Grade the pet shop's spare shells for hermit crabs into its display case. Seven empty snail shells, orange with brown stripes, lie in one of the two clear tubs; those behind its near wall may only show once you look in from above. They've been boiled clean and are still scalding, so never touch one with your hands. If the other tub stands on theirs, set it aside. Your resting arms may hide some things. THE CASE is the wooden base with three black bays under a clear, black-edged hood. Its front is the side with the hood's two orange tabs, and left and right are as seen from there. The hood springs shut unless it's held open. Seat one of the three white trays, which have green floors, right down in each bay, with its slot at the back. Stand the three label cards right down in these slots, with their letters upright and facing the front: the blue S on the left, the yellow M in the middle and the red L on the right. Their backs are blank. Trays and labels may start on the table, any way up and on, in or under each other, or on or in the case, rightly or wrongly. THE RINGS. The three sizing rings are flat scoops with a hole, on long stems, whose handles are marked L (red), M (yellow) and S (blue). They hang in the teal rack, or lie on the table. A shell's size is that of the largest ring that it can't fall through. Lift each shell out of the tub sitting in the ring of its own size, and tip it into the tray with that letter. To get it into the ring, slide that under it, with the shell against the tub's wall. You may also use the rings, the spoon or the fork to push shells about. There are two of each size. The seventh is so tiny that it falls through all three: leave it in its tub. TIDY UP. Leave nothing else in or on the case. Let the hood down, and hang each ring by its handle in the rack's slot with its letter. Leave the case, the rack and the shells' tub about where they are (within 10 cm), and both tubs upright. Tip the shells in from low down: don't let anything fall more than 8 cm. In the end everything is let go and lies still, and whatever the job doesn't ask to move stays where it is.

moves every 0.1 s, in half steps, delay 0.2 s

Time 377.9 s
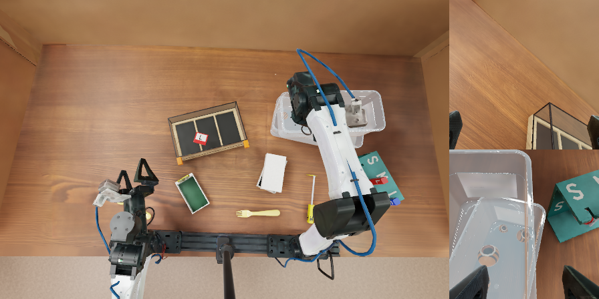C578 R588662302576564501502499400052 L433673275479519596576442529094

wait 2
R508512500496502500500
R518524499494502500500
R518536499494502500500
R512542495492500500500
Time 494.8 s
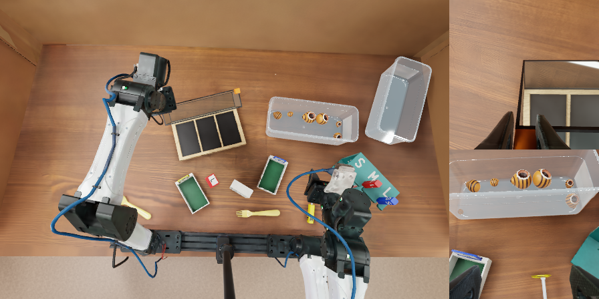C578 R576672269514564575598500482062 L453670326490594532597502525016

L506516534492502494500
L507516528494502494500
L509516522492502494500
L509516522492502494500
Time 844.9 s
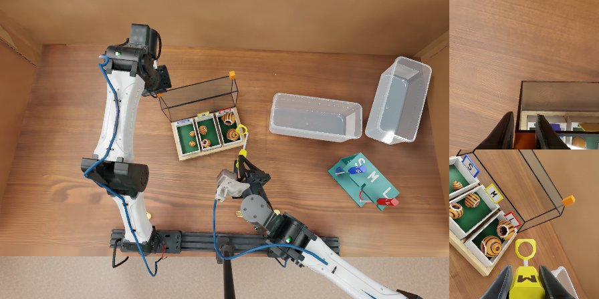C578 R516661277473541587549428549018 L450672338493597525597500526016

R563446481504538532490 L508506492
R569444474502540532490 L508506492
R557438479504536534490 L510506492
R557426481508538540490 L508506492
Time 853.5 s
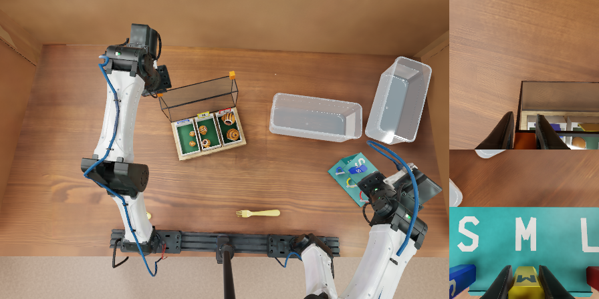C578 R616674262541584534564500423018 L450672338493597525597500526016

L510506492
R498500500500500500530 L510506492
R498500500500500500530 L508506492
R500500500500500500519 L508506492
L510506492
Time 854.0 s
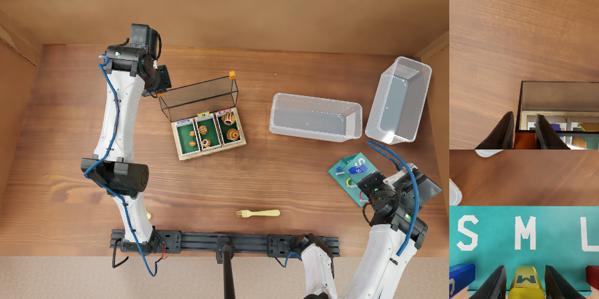C578 R616674262541585534564500423036 L450672338493597525597500526016

L508506492
L510506492
R500478502504500498500 L510506492
R500456506506500494500 L510506492
R494430500508500494500 L508506492
R492402496510500492500 L508506492
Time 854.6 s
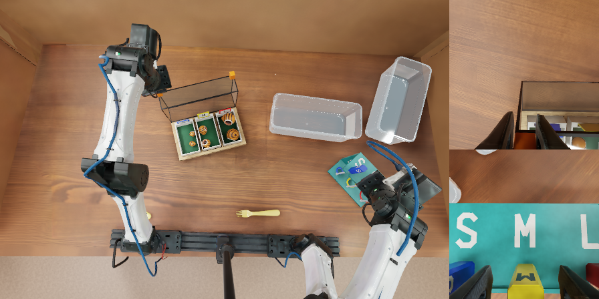C578 R616675262540585533564499423046 L450672338493597525597500526016

R482390503511498489513 L510506492
R475392511512496491513 L510506492
R453422526510490494510 L508506492
R438446535512486493500 L508506492
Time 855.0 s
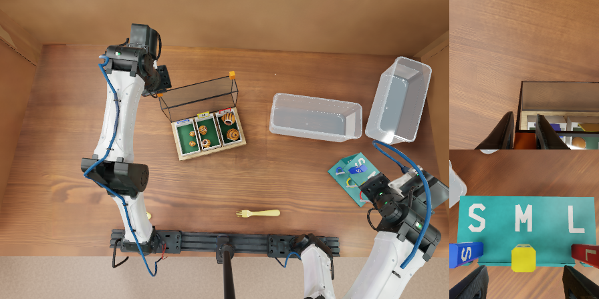C578 R611663259539586532566498425058 L450672338493597525597500526016

R428466536510486495500 L510506492
R428472532510486495500 L510506492
R427478530510488497500 L508506492
R427482530510488497500 L510506492
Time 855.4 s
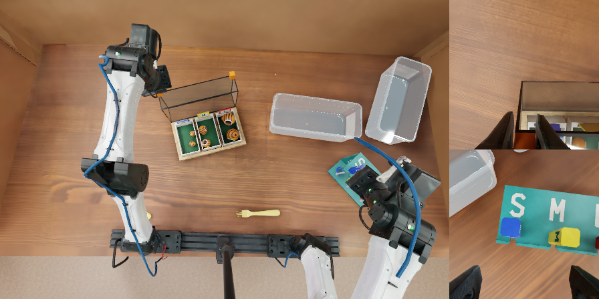C578 R599660264535585538575498434062 L450672338494597525597500526016

R447484523508494498500 L510506492
R445486521508494500500 L510506492
R437486525508492500500 L508506492
R425486530508488500500 L510506492
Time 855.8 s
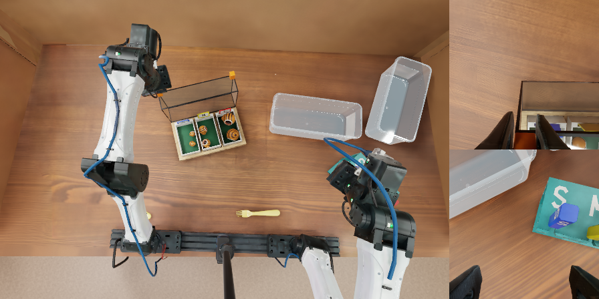C578 R587659269532585543582499443062 L450672338494597525597500526016

R447486525506494500500 L510506492
R447484527508496500500 L508506492
R437480531510492499500 L510506492
R424476538510488499500 L508506492
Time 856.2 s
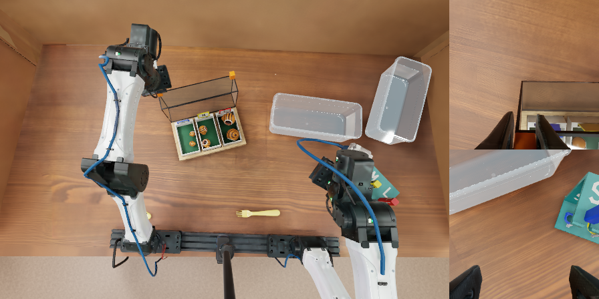C578 R576660272527585545587498451062 L450672338494597525597500526016

R444474533512494499500 L508506492
R444474535512494501500 L510506492
R436472537514490501500 L510506492
R422472544514486503500 L510506492
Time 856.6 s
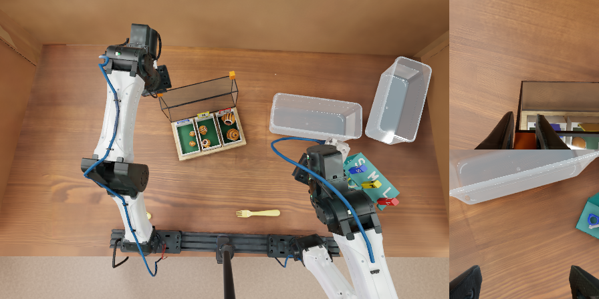C578 R565661275524585547592497460062 L450672338494597525597500526016

R438472537512490503500 L508506492
R436472537512490503500 L508506492
R428472542514488503500 L510506492
R414472544514484503500 L510506492
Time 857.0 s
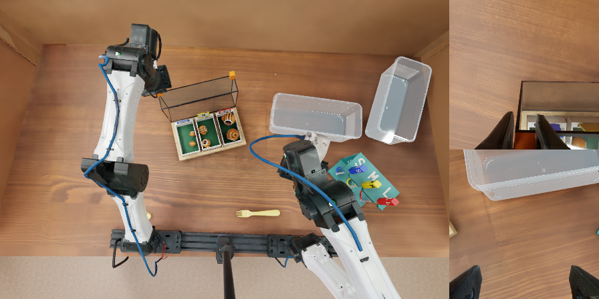C578 R555661279520585549595497468062 L450672338494597525597500526016

R434474535512490503500 L508506492
R432474538512490505500 L508506492
R426472540512488505500 L510506492
R410474545512482505500 L510506492
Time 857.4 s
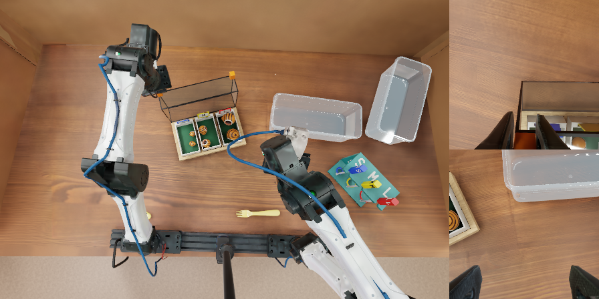C578 R544661283515584552597496478062 L450672338494597525597500526016

R430476536510486503500 L508506492
R430478536510486503500 L508506492
R422478540510484503500 L510506492
R408480545512478503500 L510506492
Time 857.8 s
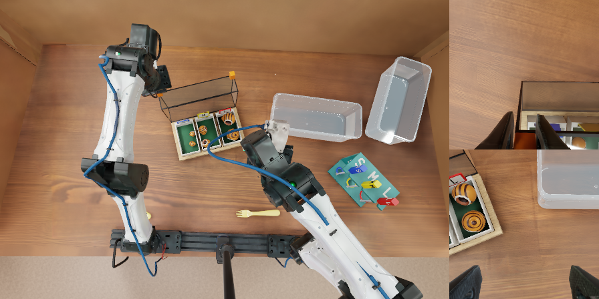C578 R532661288509584554599497487062 L450672338494597525597500526016

R428482536510484503500 L510506492
R432488536508484504500 L510506492
R426494544508482504500 L510506492
R412504550508478504500 L508506492
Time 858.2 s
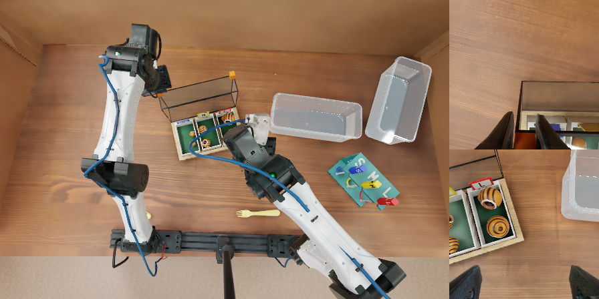C578 R522662293505583556600497495062 L450672338494597525597500526016

R432502534506482504500 L508506492
R438506533504484504500 L510506492
R434510543506484506500 L510506492
R423522554506482506500 L510506492
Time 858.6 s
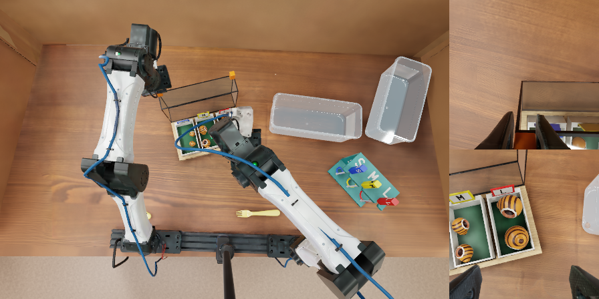C578 R514666299501582557600497502062 L450672338494597525597500526016

R438520537504486504500 L508506492
R438520537504486504500 L508506492
R432516545506484508500 L508506492
R425526554506482506500 L510506492
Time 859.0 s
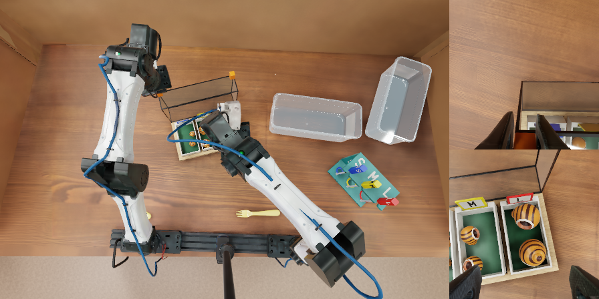C578 R506672305498582557600496508062 L450672338494597525597500526016

R440524539504486504500 L510506492
R440524539504486504500 L510506492
R434520545506484506500 L510506492
R425526554506484506500 L510506492
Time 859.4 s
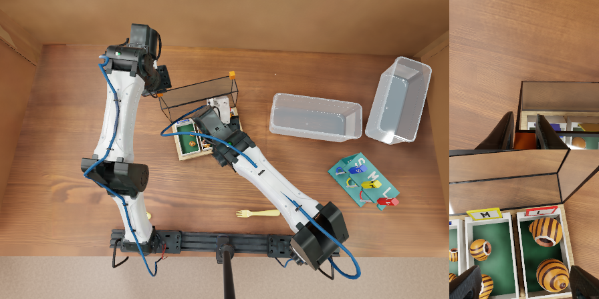C578 R499679312495582557599496514062 L450672338494597525597500526016

R438524541504486504500 L508506492
R446526535504488506500 L510506492
R451518530504488508500 L508506492
R453518528504490506500 L508506492
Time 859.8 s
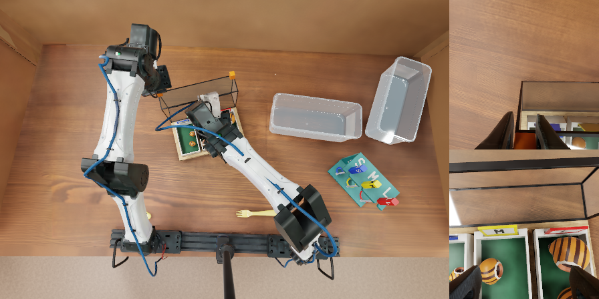C578 R493687318492581557598496519062 L450672338494597525597500526016

R457518526504490506500 L510506492
R461512524504492506500 L510506492
R469506518504494506500 L510506492
R473502515504496506500 L508506492
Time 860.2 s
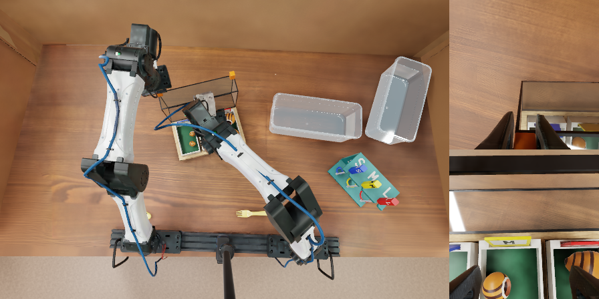C578 R489692321490582557597497523062 L450672338494597525597500526016

R475502513506496508500 L510506492
R477508511504498506500 L510506492
R480516507 L508506492
R484522503 L510506492
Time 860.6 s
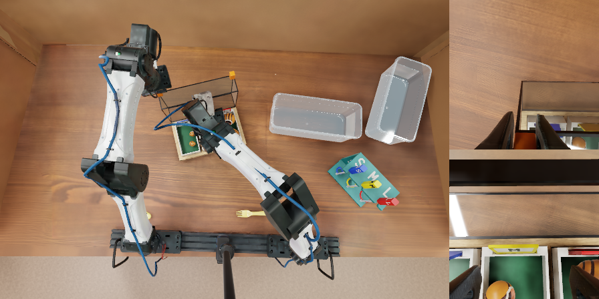C578 R487693322488580558597498524062 L450672338494597525597500526016

R484516503 L510506492
R486510501 L510506492
R486508501 L508506492
R486510501 L508506492
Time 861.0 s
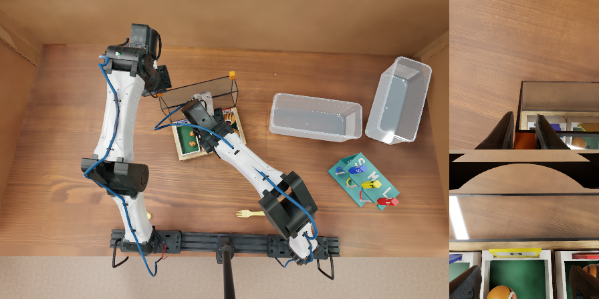C578 R487695323488580558597498524062 L450672338494597525597500526016

R488510499 L508506492
R490506499 L510506492
R492500498 L510506492
R494496500 L510506492
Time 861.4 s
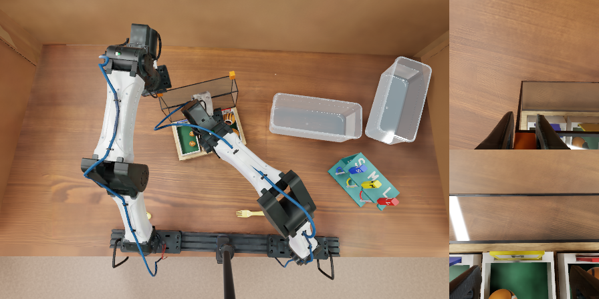C578 R486696323487580558597498524062 L450672338494597525597500526016

R496496500 L508506492
R498496500 L508506492
R498496502 L510506492
R500496502 L510506492
R500496502 L508506492
L508506492
L510506492
L510506492
L508506492
L508506492
R502492492 L510506492
R505486482 L510506492
R514474457 L508506492
R525460433 L508506492
R521448445504502504500 L508506492
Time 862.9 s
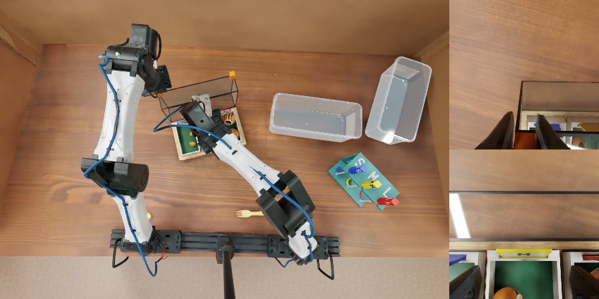C578 R485697322487581557597498525062 L450672338494597525597500526016

R534438454508506506500 L508506492
R556450453508510504500 L510506492
R566460453508512502500 L510506492
R572460458510514501500 L508506492
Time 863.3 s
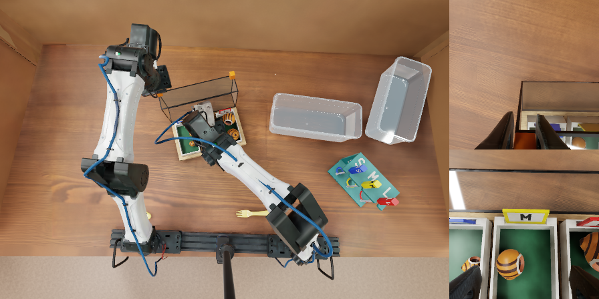C578 R488693313486581557596499526062 L450672338494597525597500526016

R580462464510516501500 L510506492
R590466463510518499500 L508506492
R573472474508516500500 L510506492
R579472478508516502500 L510506492
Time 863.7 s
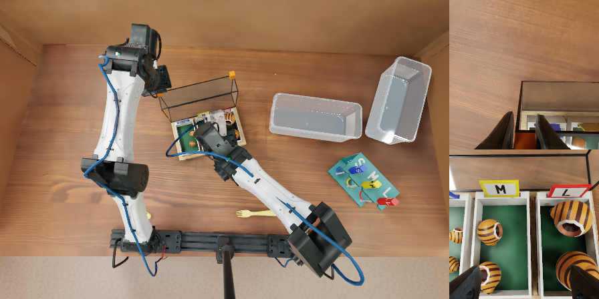C578 R499689304488579560597498523062 L450672338494597525597500526016

R587476476508518502500 L508506492
R598474467510520499500 L510506492
R577474478510516499500 L510506492
R577478476508516500500 L511504481498502502500
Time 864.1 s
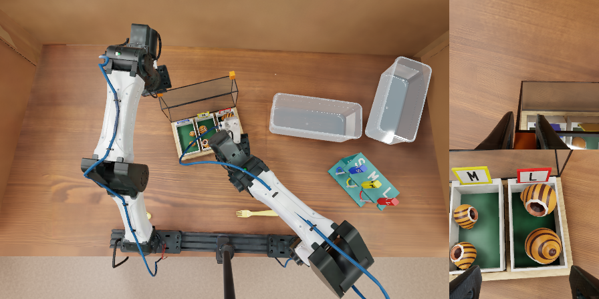C578 R508686300490578562598498518062 L450672338494597525597500526016

R585482472508516500500 L514500469502502502500
R598480465508518500500 L516498459504502504500
R579480474508516500500 L516500461
R579484472508516498500 L519500449502502504500
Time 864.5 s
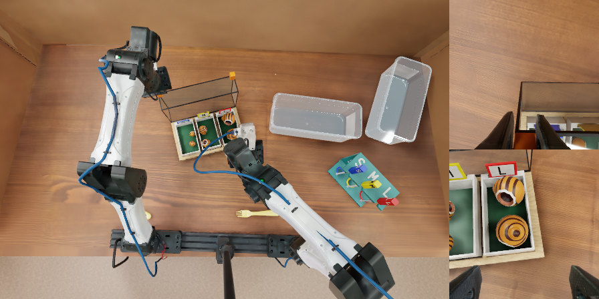C578 R519683295493576565599499512062 L450672337493596528597499526016

R584492466504514496500 L521500439506502504500
R598492459504516496500 L524500427508500506500
R578490468504514496500 L521502439
R576494466504512494500 L519506441502500504500
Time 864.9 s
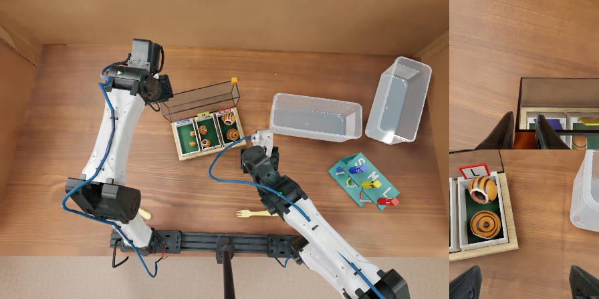C578 R530680291496573568600500505062 L451670331492593535597499525016

R582498462504512494500 L519508443508500504500
R596496455504514494500 L523510431510500505500
R572496464502510496500 L519512443506500504500
R568498464502508496500 L517516447506500504500
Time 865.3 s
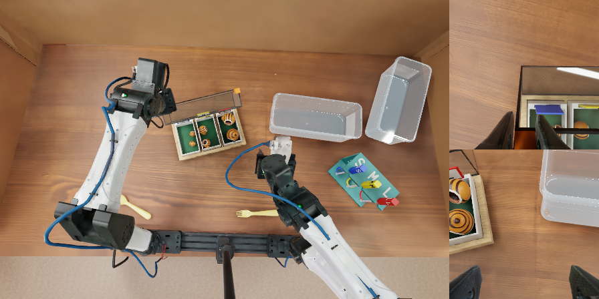C578 R541677286501570571600500498062 L454670323490590541597500525016

R572504460500508496500 L517518449510500505500
R584502454500510496500 L519522439512500505500
R562502463500506496500 L515520449508500504500
R558504463500504496500 L516522451508500504500
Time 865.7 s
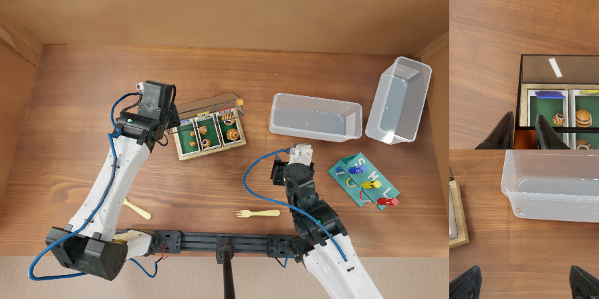C578 R555673281507568573600500490062 L456671313487586549597500525016

R566508459498504496500 L515526449510500505500
R578506454500506496500 L517532441510502505500
R552506463 L516530451504502506500
R544510464498498498500 L515540445508502506500
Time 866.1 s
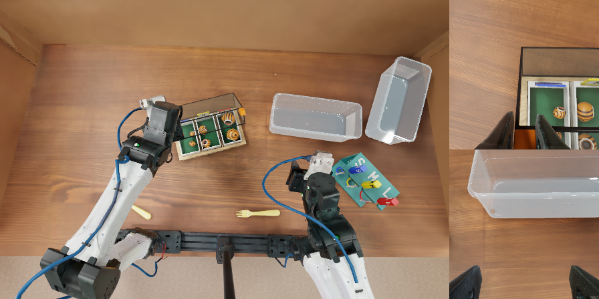C578 R565671276512566575599501484062 L458673307485581556597499526016

R548512464496498498500 L517548439514502507500
R540512468 L515542447512502505500
R513514479496492500500 L488518459523490511500
R493518488496490500500 L481498471539486510500
